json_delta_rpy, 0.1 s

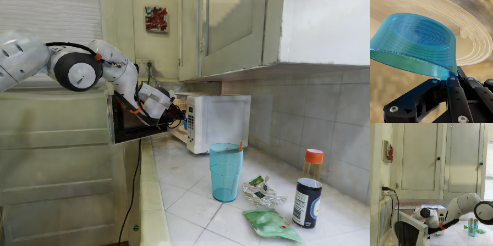R 903 216 104, 85 1 -53, -16 96 -23, 6. Camera 219 -634 289, 61 77 -18, 78 -62 0

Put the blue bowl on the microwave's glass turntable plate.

{"arm": {"position": {"x": 0.2, "y": 0.1, "z": 0.3}, "grip": 0.04}}
